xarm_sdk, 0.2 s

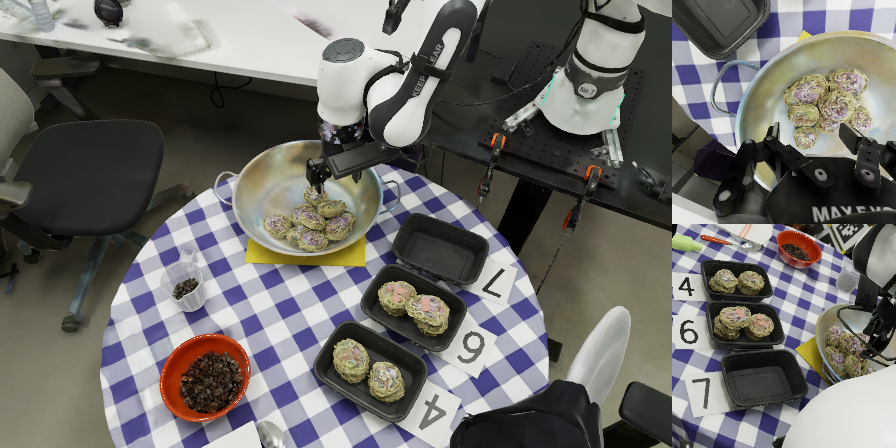R 399 -397 126, 1 -2 -100, 81 -59 2, 81. Camera 1042 -60 958, -53 -28 -80, -47 88 0
arm.set_servo_cartesian([399.0, -397.5, 126.4, 178.6, 0.5, 54.1])
arm.set_gripper_position(780)

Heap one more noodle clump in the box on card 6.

arm.set_servo_cartesian([389.0, -437.0, 113.4, 179.6, 0.0, 51.0])
